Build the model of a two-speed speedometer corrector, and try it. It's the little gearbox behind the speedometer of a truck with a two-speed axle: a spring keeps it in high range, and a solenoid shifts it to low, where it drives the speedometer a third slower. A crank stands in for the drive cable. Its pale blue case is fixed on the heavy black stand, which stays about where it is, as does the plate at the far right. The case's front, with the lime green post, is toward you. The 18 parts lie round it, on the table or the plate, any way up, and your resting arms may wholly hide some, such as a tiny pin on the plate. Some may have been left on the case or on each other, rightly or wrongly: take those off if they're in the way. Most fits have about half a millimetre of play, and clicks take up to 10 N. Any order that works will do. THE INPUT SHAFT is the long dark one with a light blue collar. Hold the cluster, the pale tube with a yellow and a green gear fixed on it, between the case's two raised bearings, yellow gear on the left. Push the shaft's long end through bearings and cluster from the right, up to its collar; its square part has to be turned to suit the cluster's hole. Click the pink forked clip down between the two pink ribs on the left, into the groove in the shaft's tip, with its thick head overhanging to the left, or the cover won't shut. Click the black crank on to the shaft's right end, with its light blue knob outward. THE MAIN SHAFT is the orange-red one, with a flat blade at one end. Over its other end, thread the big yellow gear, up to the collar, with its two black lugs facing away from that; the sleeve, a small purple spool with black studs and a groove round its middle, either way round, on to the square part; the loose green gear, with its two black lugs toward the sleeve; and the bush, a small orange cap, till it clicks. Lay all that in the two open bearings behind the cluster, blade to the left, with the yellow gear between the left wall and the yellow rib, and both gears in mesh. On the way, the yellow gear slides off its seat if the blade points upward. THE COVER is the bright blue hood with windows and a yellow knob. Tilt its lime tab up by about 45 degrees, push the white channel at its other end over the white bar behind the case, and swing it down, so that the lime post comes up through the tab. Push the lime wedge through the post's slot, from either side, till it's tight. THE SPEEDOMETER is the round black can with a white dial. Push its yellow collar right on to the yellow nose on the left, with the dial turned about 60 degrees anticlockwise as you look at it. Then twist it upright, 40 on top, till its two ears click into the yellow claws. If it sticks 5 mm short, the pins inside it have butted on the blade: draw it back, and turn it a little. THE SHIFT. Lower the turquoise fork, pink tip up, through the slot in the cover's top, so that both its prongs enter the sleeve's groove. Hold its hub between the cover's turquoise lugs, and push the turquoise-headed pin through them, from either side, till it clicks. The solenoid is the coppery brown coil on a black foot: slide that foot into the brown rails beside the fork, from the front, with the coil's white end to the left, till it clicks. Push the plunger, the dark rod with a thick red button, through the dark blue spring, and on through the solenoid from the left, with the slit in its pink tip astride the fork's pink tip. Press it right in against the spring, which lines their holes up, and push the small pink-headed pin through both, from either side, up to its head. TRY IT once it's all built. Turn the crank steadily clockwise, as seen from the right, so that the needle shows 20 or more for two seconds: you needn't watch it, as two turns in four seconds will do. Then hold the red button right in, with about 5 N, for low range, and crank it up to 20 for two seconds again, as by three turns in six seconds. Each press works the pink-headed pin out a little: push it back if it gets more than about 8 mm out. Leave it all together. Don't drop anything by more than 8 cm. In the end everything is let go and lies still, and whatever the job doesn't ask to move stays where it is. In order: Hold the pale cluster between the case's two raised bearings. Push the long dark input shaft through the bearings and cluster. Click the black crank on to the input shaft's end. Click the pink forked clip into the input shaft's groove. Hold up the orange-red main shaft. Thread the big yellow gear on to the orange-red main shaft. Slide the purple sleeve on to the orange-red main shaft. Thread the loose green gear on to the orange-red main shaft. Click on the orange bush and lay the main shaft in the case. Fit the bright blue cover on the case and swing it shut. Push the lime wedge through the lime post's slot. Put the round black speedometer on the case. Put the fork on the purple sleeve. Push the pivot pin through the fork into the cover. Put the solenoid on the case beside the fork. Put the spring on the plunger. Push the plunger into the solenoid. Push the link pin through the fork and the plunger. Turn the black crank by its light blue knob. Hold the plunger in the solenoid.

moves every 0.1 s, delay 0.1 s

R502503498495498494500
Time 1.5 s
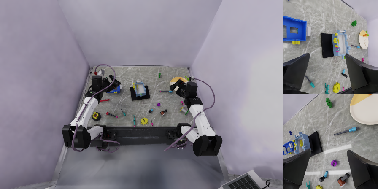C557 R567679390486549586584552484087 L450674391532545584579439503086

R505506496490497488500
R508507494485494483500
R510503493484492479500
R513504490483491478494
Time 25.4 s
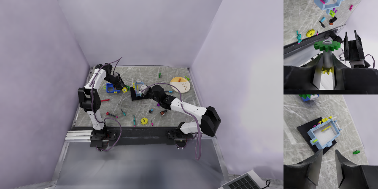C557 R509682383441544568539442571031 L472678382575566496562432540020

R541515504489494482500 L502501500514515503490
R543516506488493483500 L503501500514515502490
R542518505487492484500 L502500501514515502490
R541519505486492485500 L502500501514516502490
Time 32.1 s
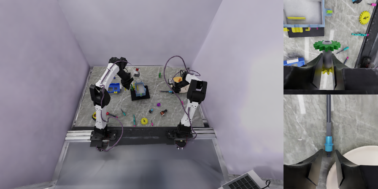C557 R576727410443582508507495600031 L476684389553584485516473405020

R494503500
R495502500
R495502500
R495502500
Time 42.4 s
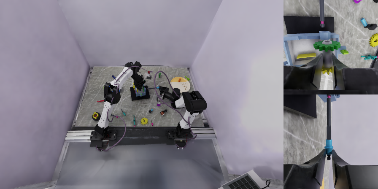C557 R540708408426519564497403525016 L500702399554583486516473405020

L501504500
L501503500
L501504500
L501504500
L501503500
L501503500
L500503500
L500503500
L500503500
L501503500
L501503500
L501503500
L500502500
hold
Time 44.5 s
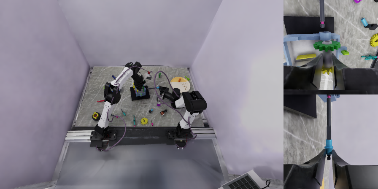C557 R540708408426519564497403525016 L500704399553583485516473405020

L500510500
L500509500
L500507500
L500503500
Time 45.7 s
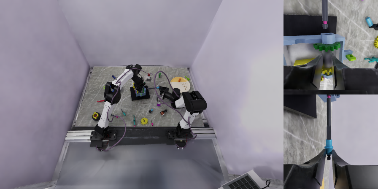C557 R540708408426519564497403525016 L500709399553583484516472405020

L500493500
L500494500
L500494500
L500494500
L500495500
L500498499
hold
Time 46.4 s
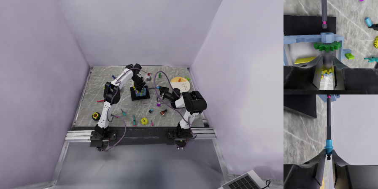C557 R540708408426519564497403525016 L500707399554583485516473405020

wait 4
R498500498
R495500496501499500490
R495501496
R494501496
R494500497
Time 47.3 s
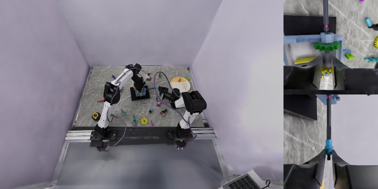C557 R539708407425519563496403525016 L500708399554583485516473405020

R496500498
hold
R503501501
R503501501
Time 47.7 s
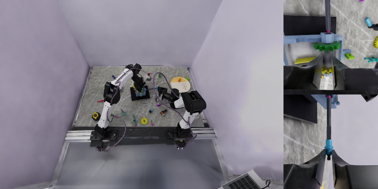C557 R537708406424519562496403524016 L500708399554583485516473405020

R503501501
R502501501
hold
hold
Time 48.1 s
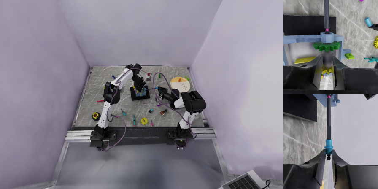C557 R538708406425518564496403524016 L500708399554583485516473405020

hold
hold
R498500499
R495500499
R493500498
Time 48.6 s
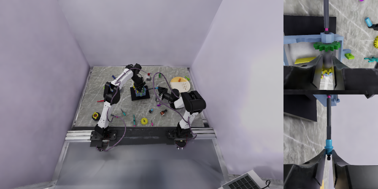C557 R537708406425518564497403524016 L500708399554583485516473405020

R493500498
R494500499
R494500499
R494500499
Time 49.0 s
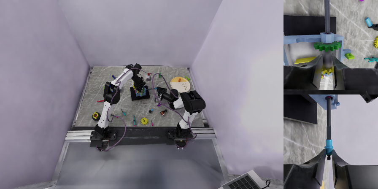C557 R535708406425519563496403524016 L500708399554583485516473405020

R493500499
R496499500
hold
hold
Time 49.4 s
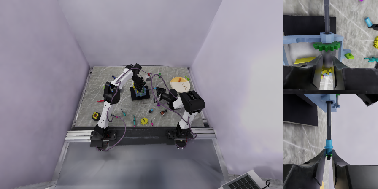C557 R533708405425519564496403524016 L500708399554583485516473405020

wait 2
R498499500
R497499500
R494499500
R492498500
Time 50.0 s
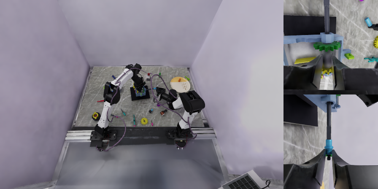C557 R533708405425519564496403524016 L500708399554583485516473405020

R493498500
R492498500
R492498501
R493498501
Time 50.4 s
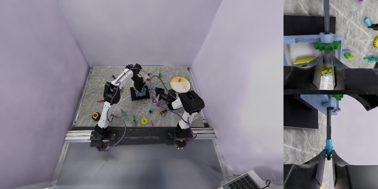C557 R530708404425519564496403524016 L500708398553583485516472405020

R492498501
R492498501
R492498501
R491498501
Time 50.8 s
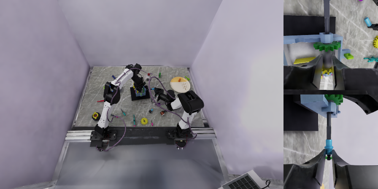C557 R528708404426519564496403524016 L500708398553583485516472405020

R490498501
R490498502
R490498502
R489498502
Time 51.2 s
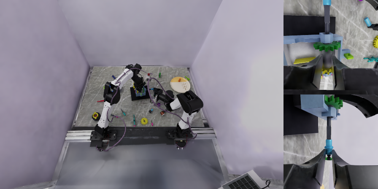C557 R526708403426519564496403524016 L500708398553583485516472405020

R490498502
R489498502
R489498502
R489498502
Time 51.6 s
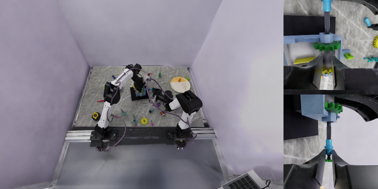C557 R524708403426519564496403524016 L500708398553583485516472405020

R489498502
R489498502
R490498502
R488498501
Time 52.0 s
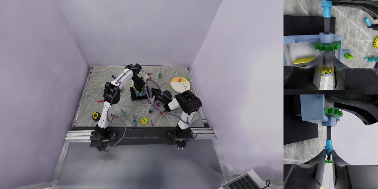C557 R522708403426519565496403524016 L500708399554583485516473405020

R487498501
R486499500
R485499500500497501490
R484499500500497501490
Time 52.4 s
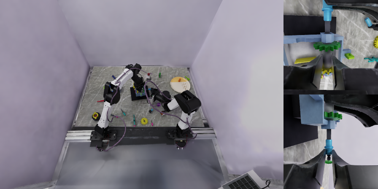C557 R520708403427519565496403524016 L500708399554583485516473405020

R485498500499497501490
R486498499
R486498499
R487498499
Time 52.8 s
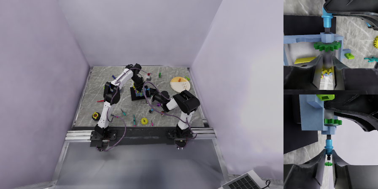C557 R518708402426519565496403524016 L500707399554583485516473405020

R485498499
R483498499
R482498499500497501490
R480498498500496501490
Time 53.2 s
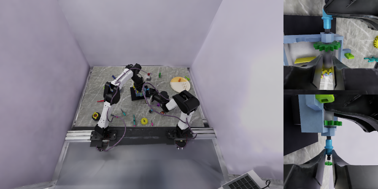C557 R516708402428519566497403524016 L500707399554583485516473405020

R480498498500496501490
R484498498500497500490
R485498498500496500490
R486498499500496501490
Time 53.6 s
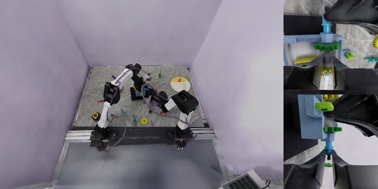C557 R514708402428519567497403524016 L500707399554583485516473405020

R486499499499495501490
R486499499499495501490
R487499498499495501490
R489499499499496500490
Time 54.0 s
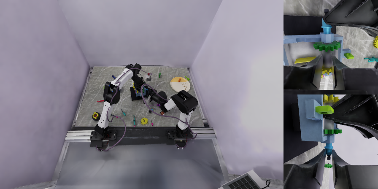C557 R513708402427518566497403523016 L500707399554583485516473405020

R491499499499496500490
R491499499499496500490
R500500500500500500490
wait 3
R499500499500498500490
R498500499499496500490
R495500498499496500490
R492500497499496500490
R491500497500496500490
R492500498499496500490
R492500498500496500490
R492500498500496500490
R492500498500496500490
R492500498499496500490
R492500498500496500490
R493500498500496500490
R492500498500496500490
R495500498500496500490
R497499499500496500490
R499500499500496500490
R500500499500496500490
R502500499500496500490
R503500500500497500490
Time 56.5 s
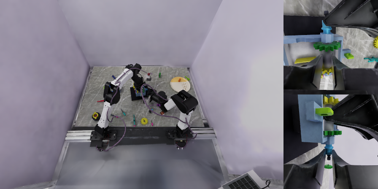C557 R513708402426518565497403524016 L500707399554583485516473405020

R503500500
R503500499
R502500499
R502500499
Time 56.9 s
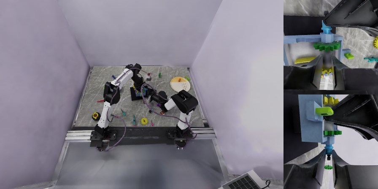C557 R513708402426518564497403524016 L500707399554583485516473405020

R502500499
R502500499
R502500499
hold
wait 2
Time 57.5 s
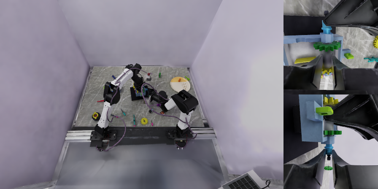C557 R513708402425518563497403524016 L500707399554583485516473405020

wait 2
R498500499500499500490
R496500498
R494500498
R492500498
R492500499
R490500499
R490500499
R490500499
R491500499
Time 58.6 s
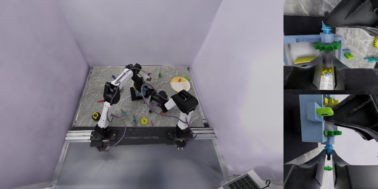C557 R513708402425518563496403524016 L500707399554583485516473405020

R492500499
R492500499
R492500499
R492500499
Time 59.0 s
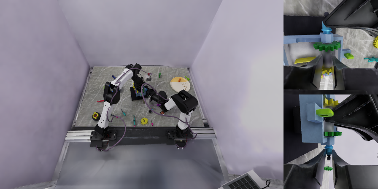C557 R512708402425518563496403524016 L500707399554583485516473405020

R494500500
R496500500
R498500500
R498500500
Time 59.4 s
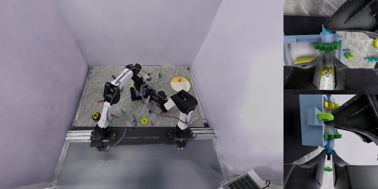C557 R511708401425518563496403524016 L500707399554583485516473405020

R505500504500503500490 L500500500500500500517
R512499509500506500490 L500500500500500500517
R511500509500506500517 L500500500500500500516
R511500508500506500517
R511500508500506500517 L499500502
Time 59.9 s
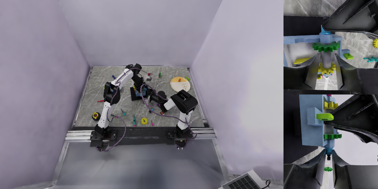C557 R511708401425518563496403524030 L500707398554583485515473405036

R512500509500506500500 L499500502
R514500510500507500500 L499500502
R514500510500507500500 L499500502
R513500509500507500500 L499500502
R516492498500505500500 L499500502
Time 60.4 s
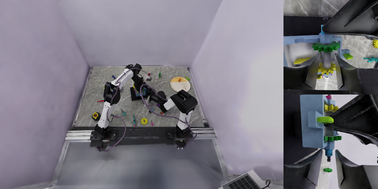C557 R511708401425518563496403523032 L500707398554583485515473405036

R519484487500504500500 L499500502
R519481475494501495500
R517478467490497491500
R513485465484494486500
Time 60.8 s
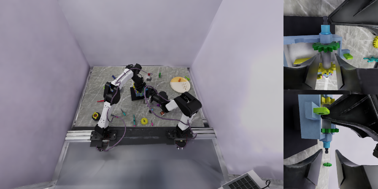C557 R515701398427520566496403524032 L500707398553583485515473405036

R512502462479492481500
R509519460473490477514
R508524458471489476514
R508525455471488477511
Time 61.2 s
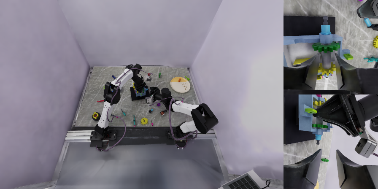C557 R519695390429543557478411540046 L500708398553583484515472405036

R509523452472487478500
R507523450472486479500
R506521449472485480500
R504519449473485481500
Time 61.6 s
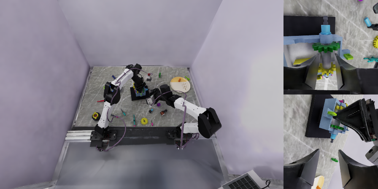C557 R521698381435566539459427555046 L500708398553583485515473405036

R503519449472484482500
R502524448471484482500
R502525448471483483500
R503524448471483484500
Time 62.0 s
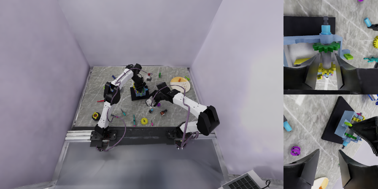C557 R521701372443580519444446563046 L501707398554583485515473405036

R503523449471484485500
R502523451471484485500
R502523452471484486500
R502523455472485487500
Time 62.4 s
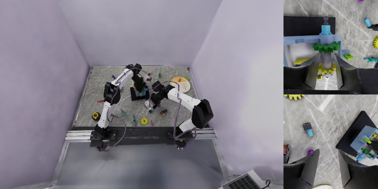C557 R521707363456590494430470565046 L501707398554583485515473405036

R503520458474487489500
R504516462476489491500
R504508468482491494500
R503506473486493497500
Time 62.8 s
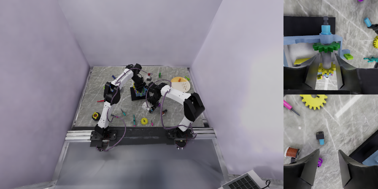C557 R521713358467591475422489562046 L501707398554583485515473405036

R502504476489494499500
R501506477489495499500
R500508478489496499500
R501508478489496499500
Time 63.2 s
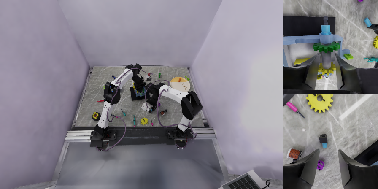C557 R521715356470591471420493560046 L501707398554583485515473405036

R501508479490496499500
R501506480491496500500
R501504480491496500500
R501502481492497500500
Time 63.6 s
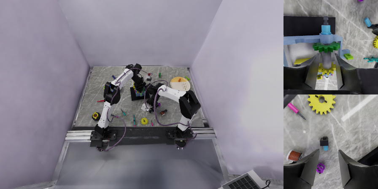C557 R521716355471591469420495559046 L501707398554583485515473405036

R502501481492497500500
R502501482492497500500
R502501482492497500500
R503501483493498500500
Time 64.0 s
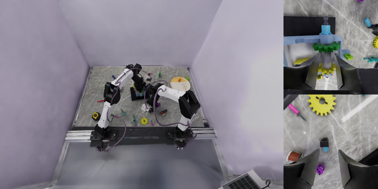C557 R521717354471590467419496558046 L501707398554583485515473405036

R503501486494499500500
R503501490496499499500
R503500494
R502500498
